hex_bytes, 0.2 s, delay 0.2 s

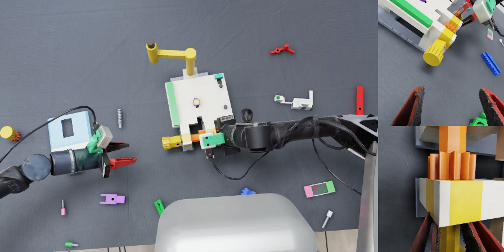R 89 964 236, -36 90 26, -18 -34 92, 18. L -166 891 163, 86 46 23, 45 -47 -76, 55. Camera 1035, 0 97 26, 100 0 0

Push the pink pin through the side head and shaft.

800800800800800800D9E78F7D182487C8667B6720
